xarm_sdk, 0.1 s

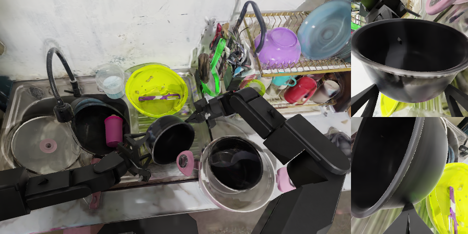R 442 -204 113, -2 82 -57, 87 30 39, 0. L 368 -66 112, 54 -79 -28, -50 -3 -87, 88. Camera 119 -74 823, 43 -12 -89, -14 -99 7
right.set_servo_cartesian([441.9, -204.5, 113.2, 145.5, -45.9, 135.5])
right.set_gripper_position(0)
left.set_servo_cartesian([368.3, -65.8, 112.4, -107.8, -24.4, -138.2])
left.set_gripper_position(745)

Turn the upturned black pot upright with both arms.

right.set_servo_cartesian([429.7, -180.8, 108.5, 144.4, -47.3, 140.7])
left.set_servo_cartesian([367.6, -85.6, 125.4, -106.8, -29.3, -137.2])
left.set_gripper_position(732)
